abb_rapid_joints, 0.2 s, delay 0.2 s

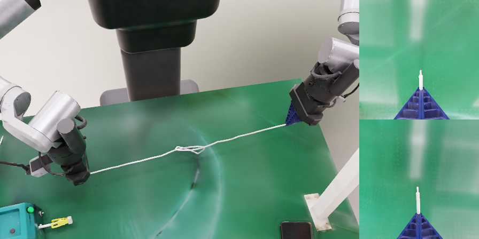R joints -42 -66 43 -113 -71 84 44, 316 -243 84, 0 1 -100, -99 -12 0, 2. L joints 5 77 -6 -112 88 69 -23, 255 335 78, 3 -27 -96, 99 11 0, 2. Camera 804 -78 1123, -50 9 -86, 17 99 0
T_ROB_R: MoveAbsJ [-42.3,-65.9,42.7,-112.5,-70.9,83.9,43.8], vmax, fine, tool0;
T_ROB_R: g_MoveTo 2.5;
T_ROB_L: MoveAbsJ [4.6,77.2,-5.9,-112.0,87.8,69.0,-23.3], vmax, fine, tool0;
T_ROB_L: g_MoveTo 2.5;

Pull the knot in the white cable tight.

T_ROB_R: MoveAbsJ [-43.0,-60.8,45.4,-107.3,-66.6,83.0,43.3], vmax, fine, tool0;
T_ROB_R: g_MoveTo 0.0;
T_ROB_L: MoveAbsJ [-1.9,72.1,-12.6,-107.8,82.6,69.5,-23.8], vmax, fine, tool0;
T_ROB_L: g_MoveTo 0.0;
